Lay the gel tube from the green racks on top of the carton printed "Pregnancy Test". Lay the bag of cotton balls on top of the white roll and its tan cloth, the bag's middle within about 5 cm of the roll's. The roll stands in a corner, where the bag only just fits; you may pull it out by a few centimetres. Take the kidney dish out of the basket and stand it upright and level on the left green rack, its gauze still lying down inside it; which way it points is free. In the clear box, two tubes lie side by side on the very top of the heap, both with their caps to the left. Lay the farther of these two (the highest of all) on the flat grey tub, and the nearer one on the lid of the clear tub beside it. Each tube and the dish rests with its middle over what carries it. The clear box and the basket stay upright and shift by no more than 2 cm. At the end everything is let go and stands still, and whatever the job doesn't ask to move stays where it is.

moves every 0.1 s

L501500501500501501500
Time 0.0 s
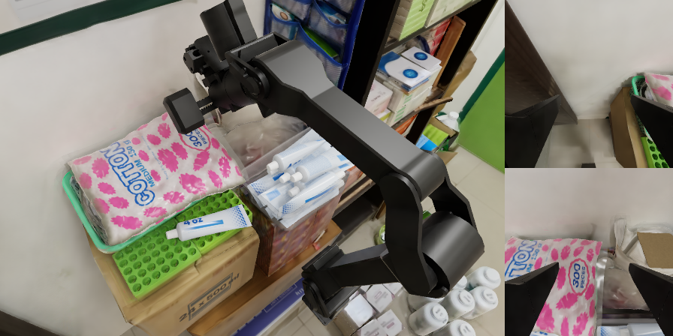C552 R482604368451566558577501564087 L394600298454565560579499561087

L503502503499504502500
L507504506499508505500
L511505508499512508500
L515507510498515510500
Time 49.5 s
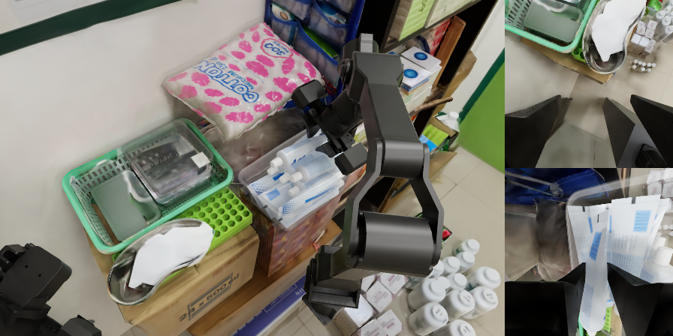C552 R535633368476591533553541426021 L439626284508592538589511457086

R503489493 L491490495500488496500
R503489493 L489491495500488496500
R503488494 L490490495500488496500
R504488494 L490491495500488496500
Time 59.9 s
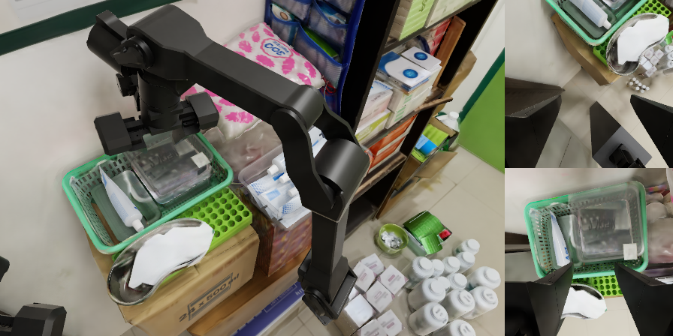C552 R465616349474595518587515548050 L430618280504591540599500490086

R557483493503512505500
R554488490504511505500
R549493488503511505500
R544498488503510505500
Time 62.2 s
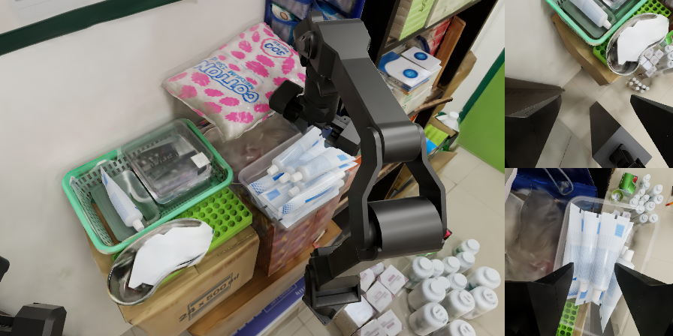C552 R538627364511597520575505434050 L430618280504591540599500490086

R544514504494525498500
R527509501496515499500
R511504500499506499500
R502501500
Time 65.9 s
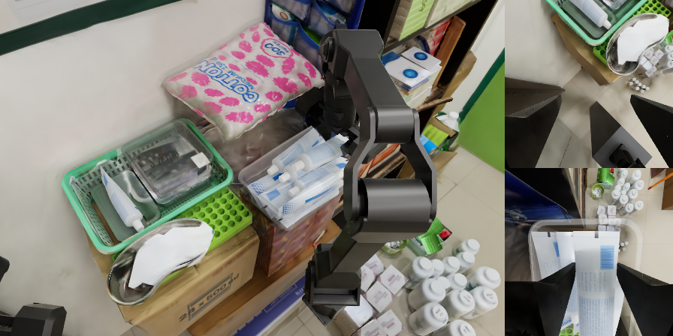C552 R547634365516598513562500421045 L430618280504591540599500490086

R498486497
R499486497
R500491499
R500497500
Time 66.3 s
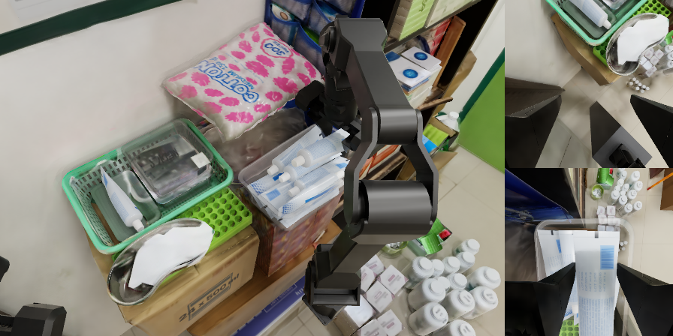C552 R546630364516598513562501421045 L430618280504591540599500490086

hold
hold
R497499500501498500490
R488496499501493501490
R476494497502486501490
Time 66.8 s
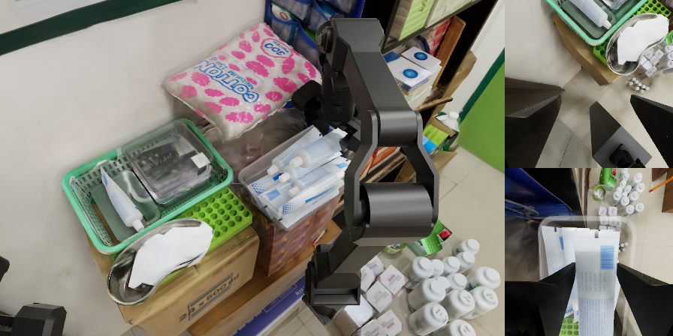C552 R544629364515598515566502425045 L430618280504591540599500490086

R465491494503479502490
R456489490503473502490
R449488484503467502490
R445487477504463503490
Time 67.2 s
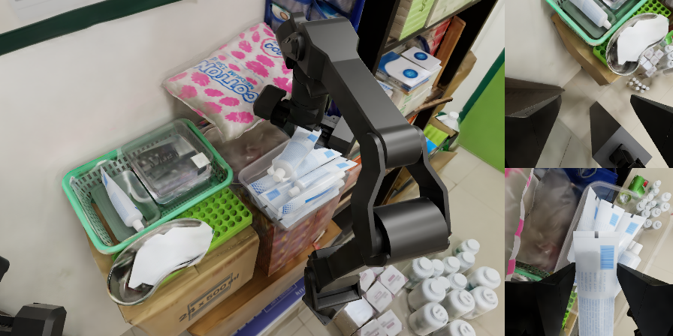C552 R528625361506597522587506451045 L430618280504591540599500490086

R445485470505461504490
R447485463505459504490
R451486457505458504490
R457487452505458505490
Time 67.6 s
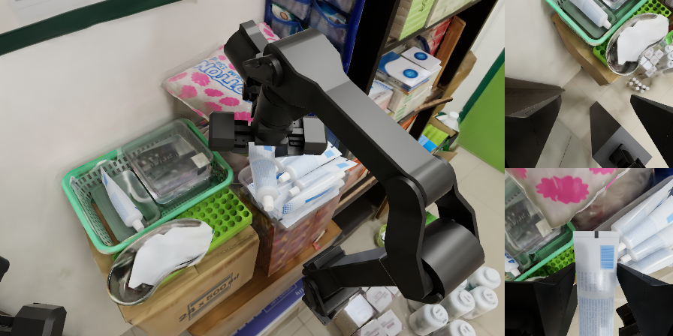C552 R505619344483595526598514513045 L430618280504591540599500490086

R464487451505460505490
R472488451505462505490
R479490453505465504490
R486491458504470504490
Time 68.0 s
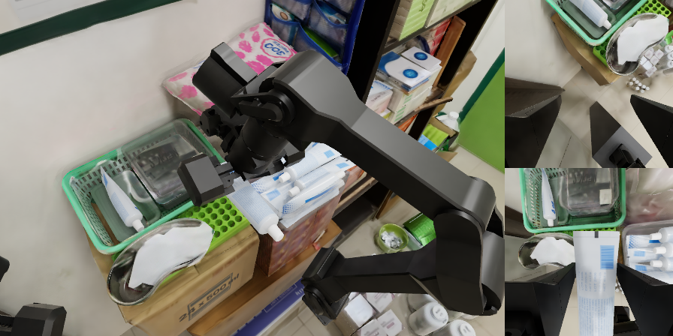C552 R495614326465592518577518561045 L430618280504591540599500490086

R491493466503475504490
R495495475502482503490
R497497485502489502490
R499498494501496501490
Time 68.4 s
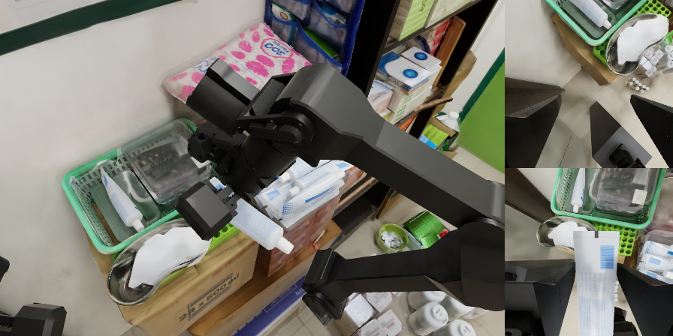C552 R493613317458590511561518577045 L430618280504591540599500490086

hold
hold
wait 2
R498499501500499500490
R493498504501496499490
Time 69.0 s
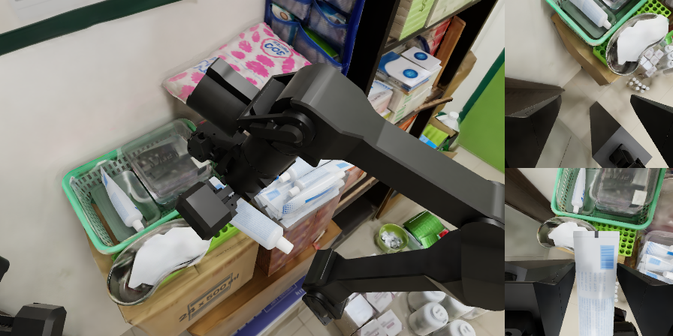C552 R492612318458590511560518578045 L430618280504591540599500490086

R486496508503492498490
R478495512504488497490
R471495517505485496490
R466497520505482496490
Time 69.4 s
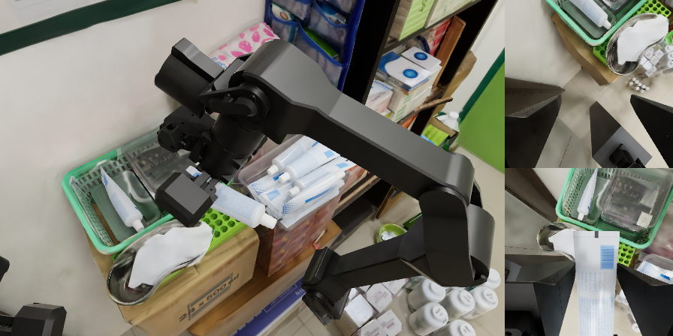C552 R483611323461592509546512588045 L430618280504591540599500490086

R462499524506480495490
R458503528506478495490
R457509530506477495490
R457514532506477496490
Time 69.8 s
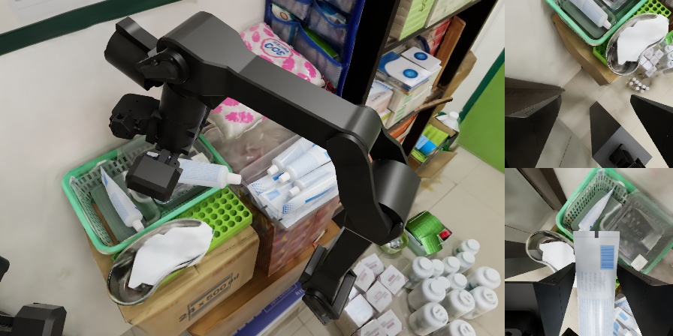C552 R469613333465594504522504598045 L430618280504591540599500490086

R457518533505477496490
R460522533505478497490
R464525531505478497490
R468526527504480498490
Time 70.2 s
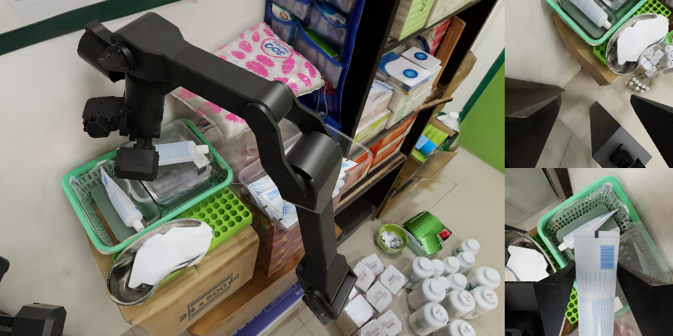C552 R451623348469595498486498599045 L430618280504591540599500490086

R473525524503483498490
R480522520502486499490
R485517515502490499490
R491511509501494500490
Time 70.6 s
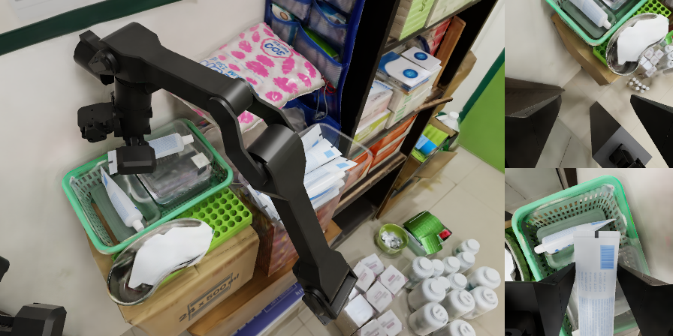C552 R444632355471596495469496595045 L430618280504591540599500490086

R496504504
hold
hold
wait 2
R503502504
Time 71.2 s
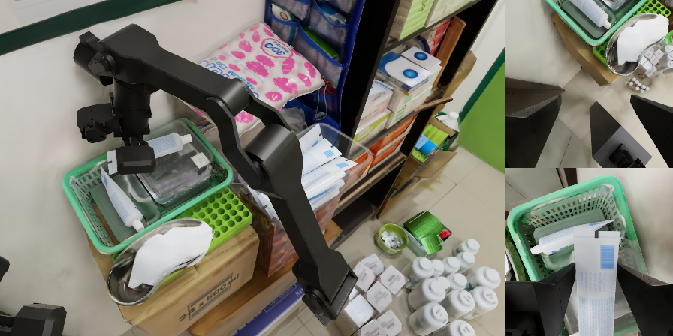C552 R444632356471596495468496595045 L430618280504591540599500490086

R506503508
R508505510
R507505509
R505509506
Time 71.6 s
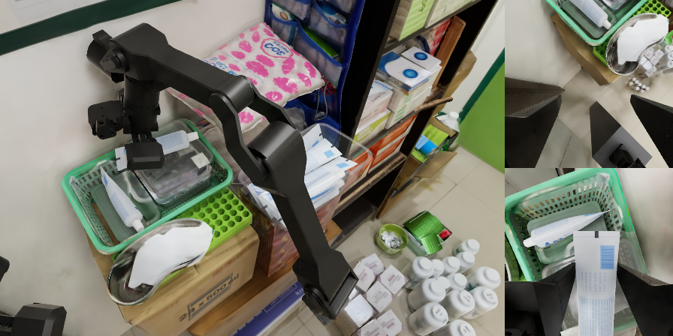C552 R447634360471596495469496595045 L430618280504591540599500490086

R503512504500499500490
R501512502
R500509501
R500508500
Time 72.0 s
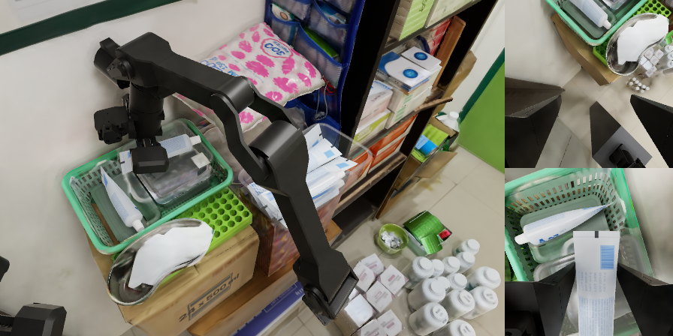C552 R447638360471596494468496595045 L430618280504591540599500490086

R501507500
R501504500
hold
R500501500500500500520
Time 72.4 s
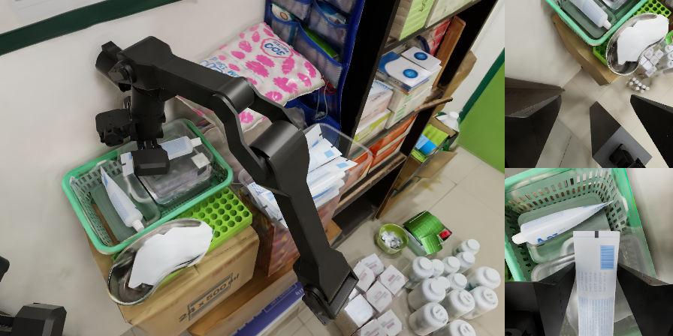C552 R447640360471595494468496595045 L430618280504591540599500490086

R500501500500500500520
R500500499499500500519
hold
hold
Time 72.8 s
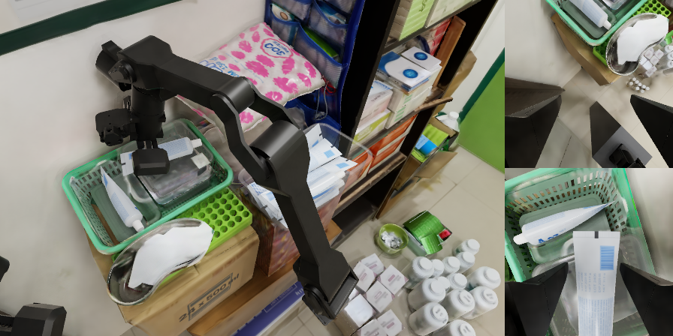C552 R447639360470595494468496595064 L430618280504591540599500490086

hold
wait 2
R500495500
R501490500
R501487499500500500522
